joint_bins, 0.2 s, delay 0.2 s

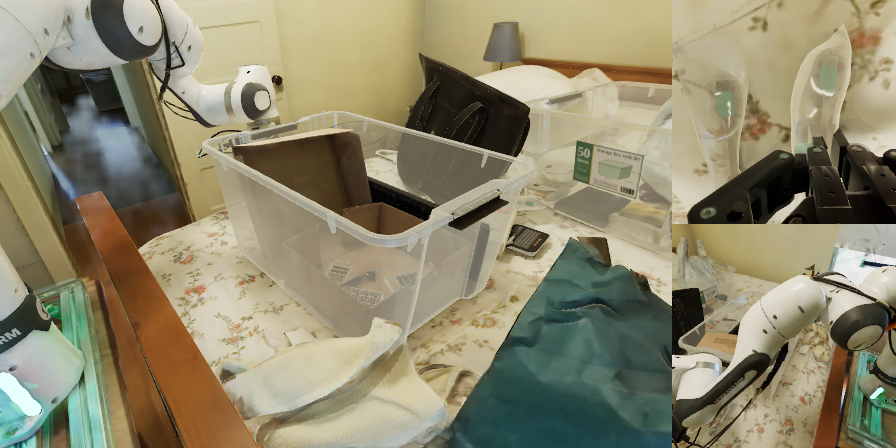R joints 41 61 -5 -72 -2 126 129, 589 418 36, 1 -16 -99, 100 3 1, 9. Camera 189 -557 538, 44 74 -51, 84 -54 -5

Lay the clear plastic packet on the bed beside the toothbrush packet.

128 128 128 128 128 128 128 0
